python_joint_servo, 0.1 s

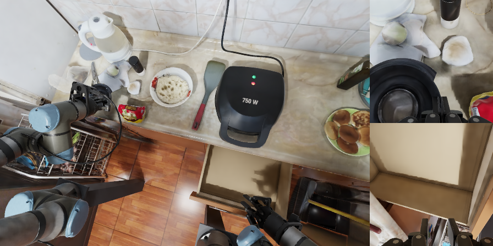R joints -124 -94 -158 -27 137 50, 217 -419 26, 32 65 -69, -93 9 -35, 27. L joints -85 -89 -142 -8 90 11, 475 251 116, 54 3 -84, -8 -99 -9, 5. Camera 294 -250 814, 22 18 -96, 25 -96 -13
right.servo_j([-2.173, -1.635, -2.761, -0.463, 2.395, 0.866])
right.gripper.move(0.027)
left.servo_j([-1.485, -1.547, -2.478, -0.131, 1.575, 0.188])
left.gripper.move(0.005)

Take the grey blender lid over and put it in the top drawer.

right.servo_j([-2.086, -1.600, -2.741, -0.467, 2.357, 1.037])
left.servo_j([-1.495, -1.511, -2.477, -0.170, 1.565, 0.203])
left.gripper.move(0.000)
